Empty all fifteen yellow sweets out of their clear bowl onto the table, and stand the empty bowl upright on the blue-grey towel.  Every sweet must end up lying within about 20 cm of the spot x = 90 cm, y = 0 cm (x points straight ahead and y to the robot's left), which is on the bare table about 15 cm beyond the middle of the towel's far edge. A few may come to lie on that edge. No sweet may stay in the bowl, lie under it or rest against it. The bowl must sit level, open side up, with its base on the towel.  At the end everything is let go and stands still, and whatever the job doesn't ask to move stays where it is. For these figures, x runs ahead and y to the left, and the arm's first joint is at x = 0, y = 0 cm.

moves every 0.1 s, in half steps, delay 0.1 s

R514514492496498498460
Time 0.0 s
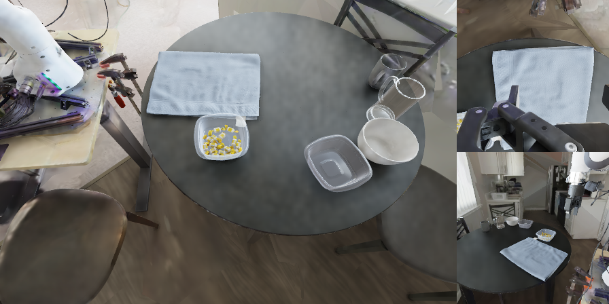C564 R418581405502600504506496600091e296505402

R530530485493498495460
R549548474487496494460
R562562464483494491468
R569568460482492492478
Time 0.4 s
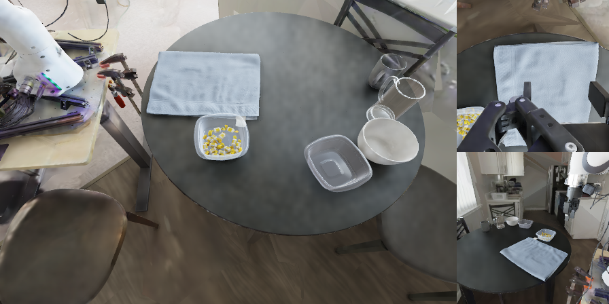C564 R422585404505600502506498600061e299503402

R572570456479492491489
R572568453479492491500
R572566453479492491500
R572566453481492490500
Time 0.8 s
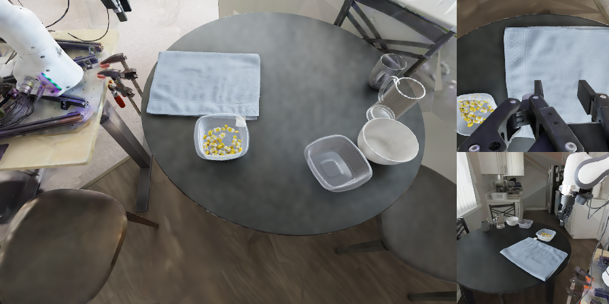C564 R430594400510599494503505600044e307498403

R572568453481494490500
R572568456482494492500
R572570456482496492500
R574570457481496490500
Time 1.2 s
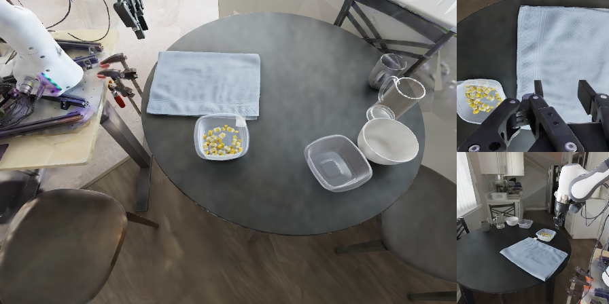C564 R440603394515598486499514599045e321492406

R575568459481496490500
R579566461481496490500
R582566462483496491500
R584566465485496490500
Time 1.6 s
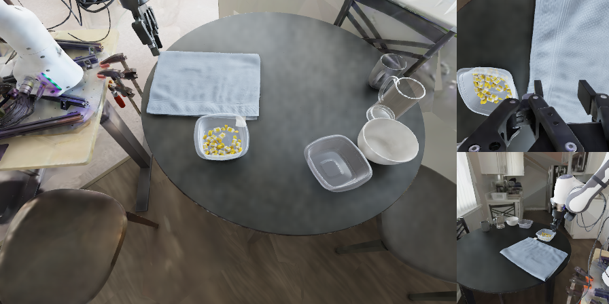C564 R448613388520595477497525597045e337488408

R586568464485496490500
R587570466487496489500
R588570468489498488500
R589572470489498488500
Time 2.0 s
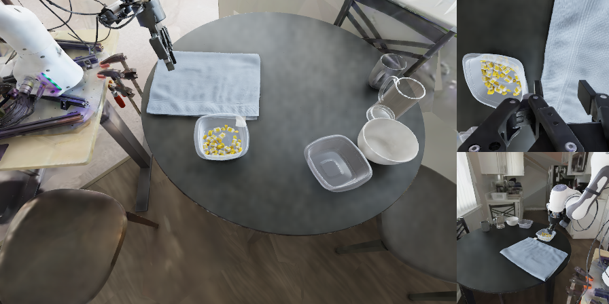C564 R458622382525591467494535593045e355488405

R590572469490496487500
R587568471491496489500
R568552474493498492500
R560542472492500493500
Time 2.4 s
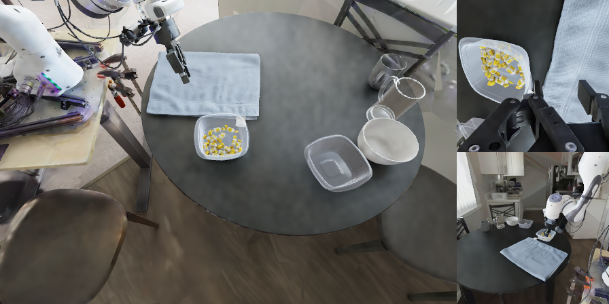C564 R469633378532587462493542591045e374492396

R554534473491500492500
R548526475491500492500
R542524476492502493500
R536520479492502493500
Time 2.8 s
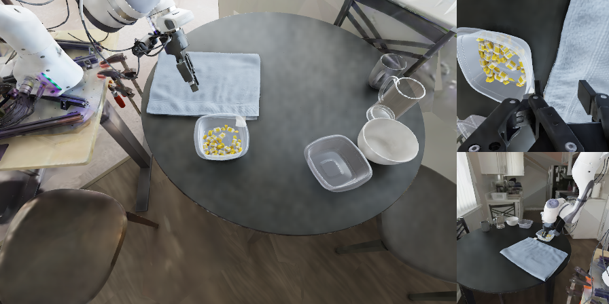C564 R474639375534585460493545589045e382496392

R534516483493500495500
R530512485493500495500
R528510484493500495500
R526510485493500495500
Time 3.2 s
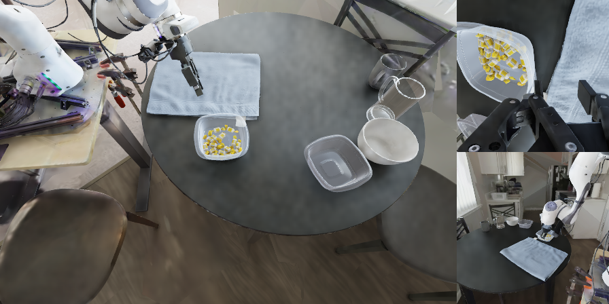C564 R478642374535584458493547588045e386499390

R524508486494500494500
R521506488494502494500
R516502488495502496500
R513498490495502496500
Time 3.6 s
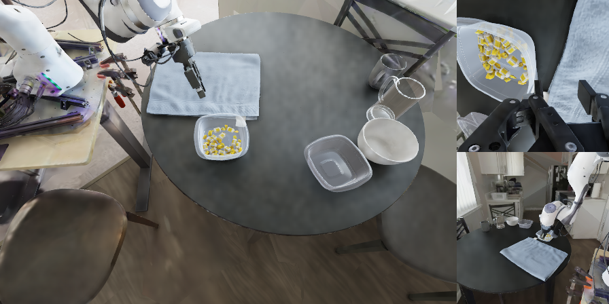C564 R479643373536583457493548587045e389500390

R511496491
R511494491
R510494490
R509496492
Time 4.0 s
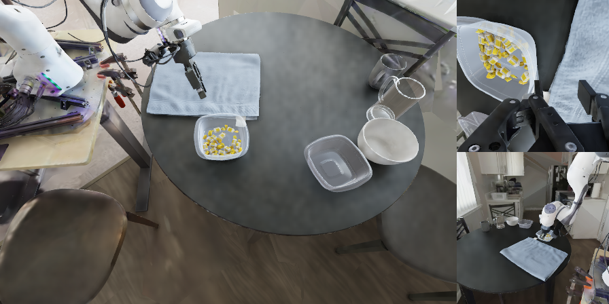C564 R480643373537582457494549587045e389500390

R504498495
hold
hold
hold
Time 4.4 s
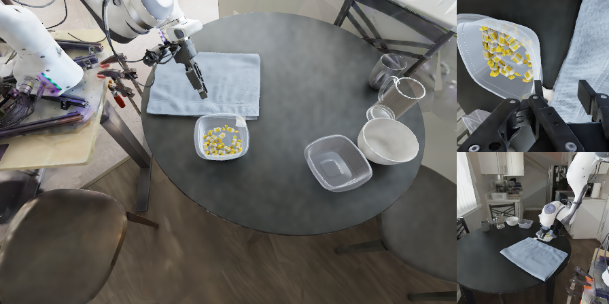C564 R481643372537581456495550587045e389500390

hold
R515514478500498500500
R531528457500494500500
R542542441501492502500
R550562443504494502500
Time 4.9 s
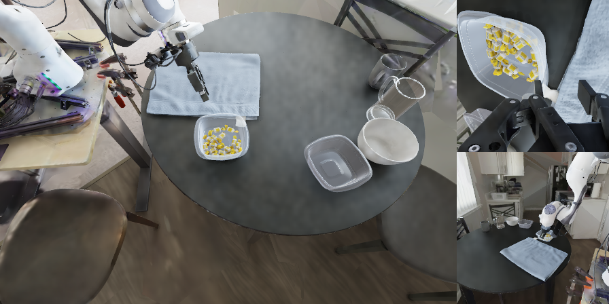C564 R483644368538580454494552585045e391502389

R554576453505494501500
R555582463508494502500
R545568478510496501500
R533548490510496501500
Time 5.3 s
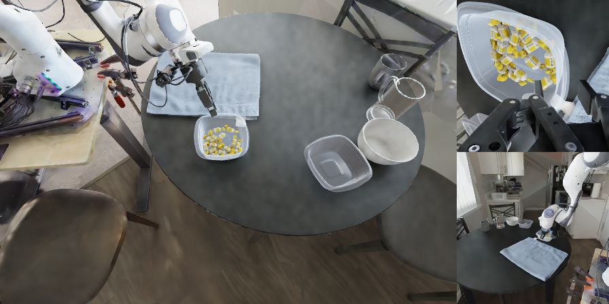C564 R489653359538580453492553584045e399509384

R524530498509498499500
R514512504509498499500
R507504505508498498500
R504500507508498498500
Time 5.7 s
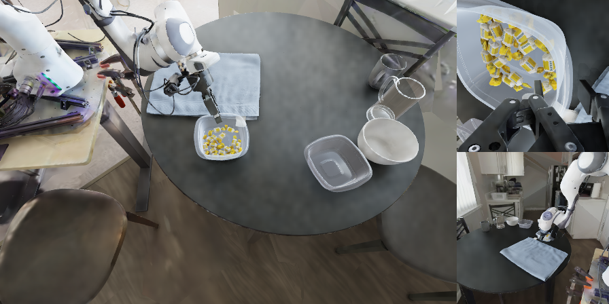C564 R493658358538580454491553585045e403514381

R501500506509498499500
R500500507507498500460
R500500507507498500460
R498500504505498501460
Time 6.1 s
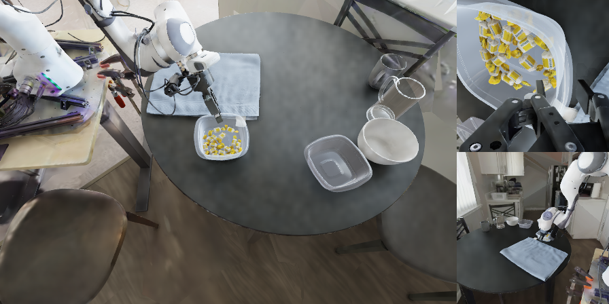C564 R493658358539580455491552585036e403514381

R499500503504498500470
R498500501503498501481
R499500503501498502484
R498500504501498502484
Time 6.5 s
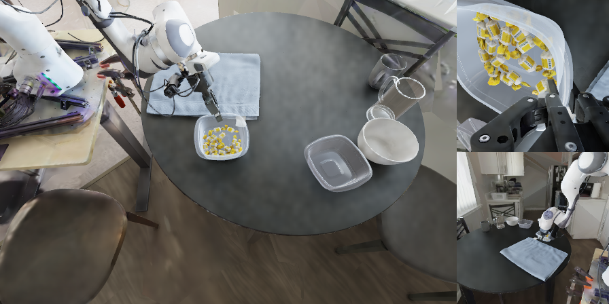C564 R493658358539581457491550586017e403514380

R498500504501498502484
hold
hold
R498500504
hold
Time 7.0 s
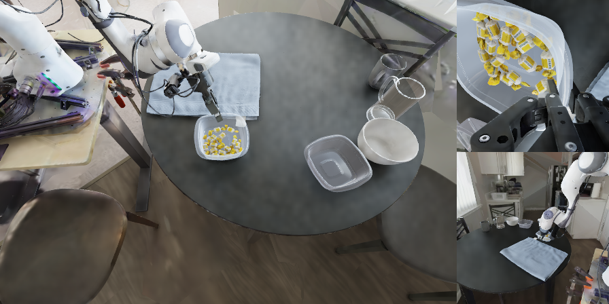C564 R493658358539582458491549586017e403514380

R498482504
R499464503
R498438501
R495414496
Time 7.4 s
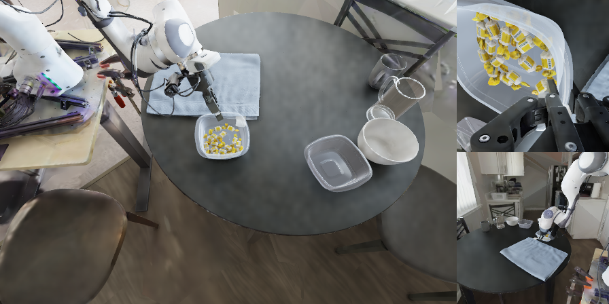C564 R494657359539583459489548587017e402514380

R492424491495502499490
R488440491495504499490
R483464491495504499490
R483480491496504500490
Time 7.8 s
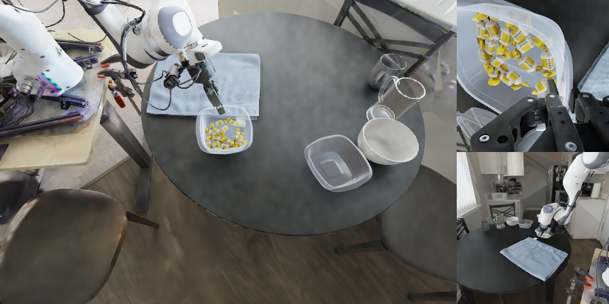C564 R495649360540582460489548587017e399510382

R486486492
R490484490496504500490
R491484489496504500490
R494484490
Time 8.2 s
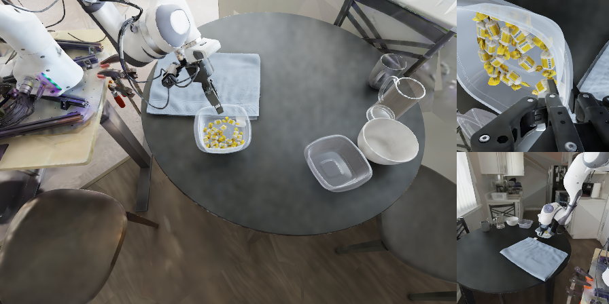C564 R494648360539583460490548587017e398509382

R495490491
R496494493
R498500497
hold
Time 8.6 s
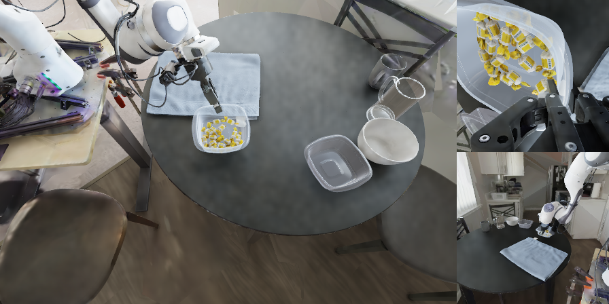C564 R493646359539582458491549587017e397507383

R503504501
R504502502
R504502502
R504502502
R503502501
R503502501
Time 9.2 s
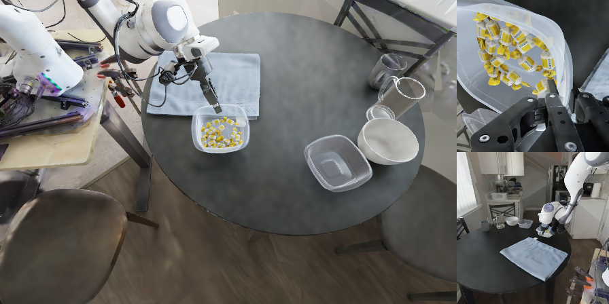C564 R493646359539582457491549586017e397507383

R503502498
R503502498
R518502515
R535502533500504500490
R555500551500506500490
R570500566500508500490
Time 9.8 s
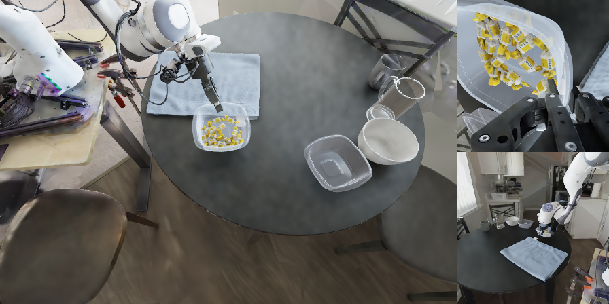C564 R494646361538582457492550587017e397507384

R579504572502508499490
R562508552502506499490
R562506547506506499490
R565500545510508501490
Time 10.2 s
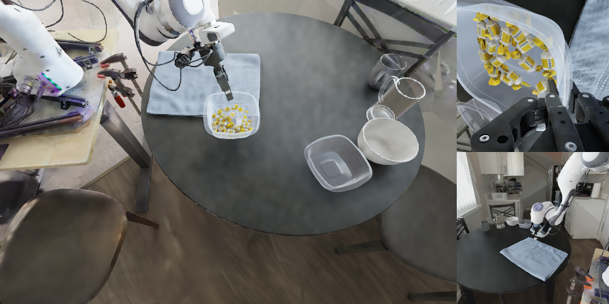C564 R503644371536582455496550587017e401509388

R575492554512508500490
R563494542509506499490
R565494548512506500490
R567494549516506500490
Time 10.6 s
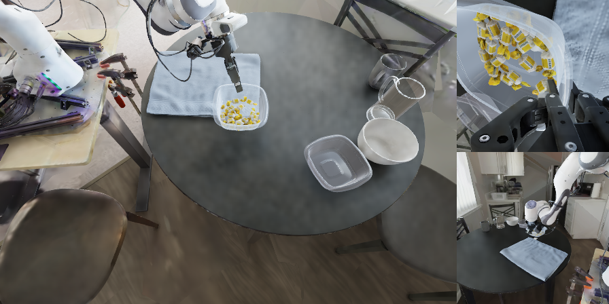C564 R510642377535584457499546589017e403511389

R576488555519508501490
R563492542513506499490
R566490543515506498490
R571490547520508498490
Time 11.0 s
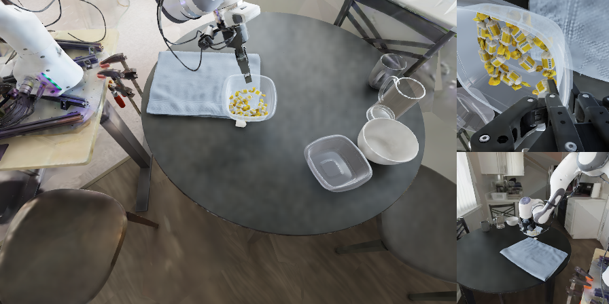C564 R519639386533587463503538592017e406514390

R579488553522508499490
R567492540518506499490
R571490540520506498490
R574490540524508498490
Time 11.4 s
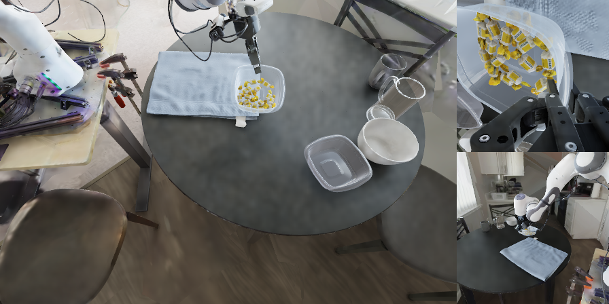C564 R527636393532590470506530595017e409517390

R583484547527510498490
R568488534521508497490
R573486534524508498490
R577486537528508496490
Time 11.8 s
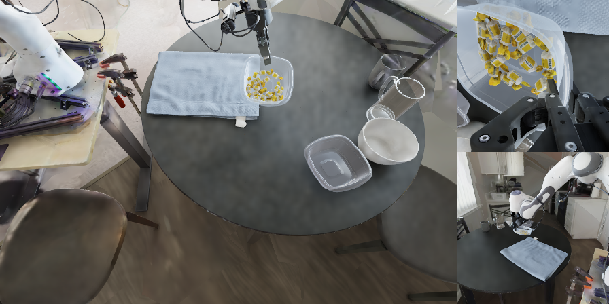C564 R535633401532592478510520598017e412522389

R587480542532508495490
R592476544538510494490
R597474543541510495490
R586478533538510494490
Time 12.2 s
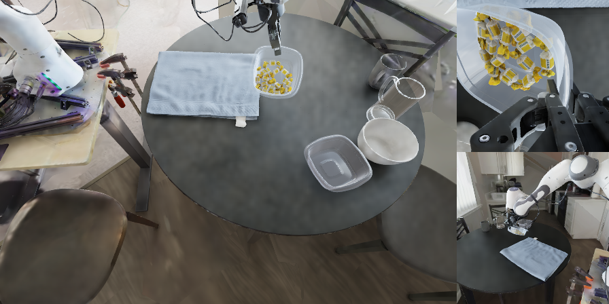C564 R545629409533594491514505599017e416527389

R589478530542510492490
R590478531546510492490
R588480528552508491490
R586482522554508490490
